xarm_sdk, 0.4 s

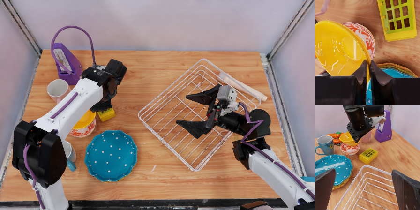R 301 -87 276, 34 93 12, 94 -34 1, 90. L 372 229 134, 31 43 -85, 22 -90 -38, 4. Camera -14 13 891, 47 -2 -88, 0 -100 2
right.set_servo_cartesian([301.2, -86.9, 275.8, 5.7, -83.0, -115.7])
right.set_gripper_position(841)
left.set_servo_cartesian([372.4, 229.3, 134.5, -155.9, -22.0, 4.2])
left.set_gripper_position(38)

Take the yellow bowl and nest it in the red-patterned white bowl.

right.set_servo_cartesian([295.6, -87.5, 264.1, -5.8, -84.2, -103.7])
right.set_gripper_position(848)
left.set_servo_cartesian([360.6, 243.8, 138.1, -149.9, -19.0, 0.9])
left.set_gripper_position(0)
